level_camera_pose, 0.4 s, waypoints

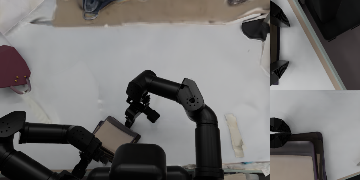R -56 1184 373, -27 91 -33, -56 -42 -71, 0. L -209 1199 207, 0 100 0, -87 0 50, 76. Camera 1198, -2 90 44, 100 2 0
R486796343473591467444458429000 L448800302500600500413500550076

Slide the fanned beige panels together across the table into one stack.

R484796342473591467444458429000 L448800302500600500414500551075
